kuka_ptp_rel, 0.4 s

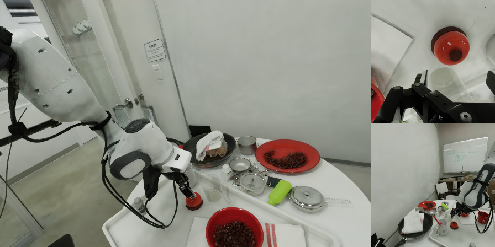R joints 5 29 0 -133 25 182 8, 582 9 98, 33 1 -94, 45 88 17, 77. Camera 297 -453 578, 55 74 -38, 72 -65 -24

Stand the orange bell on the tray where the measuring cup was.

PTP_REL {A1 5.65, A2 3.29, A3 -2.00, A4 -2.50, A5 -0.35, A6 10.71, A7 -2.81}
GRIP(80.4)
